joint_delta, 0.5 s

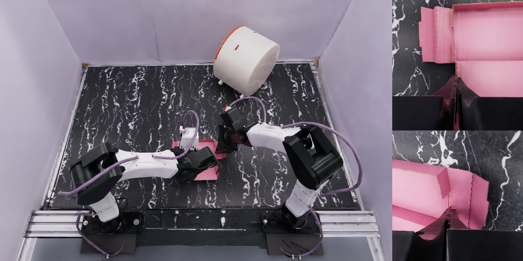R joints 35 99 52 -14 -7 38, 279 -65 24, 33 37 -87, 4 -92 -38, 0. L joints -65 96 54 -30 -44 -55, 220 63 54, 73 9 -68, 2 -99 -11, 2. Camera -194 11 966, 51 1 -86, 0 -100 -1

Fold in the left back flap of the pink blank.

R492500486500494494500 L497500500499500496498
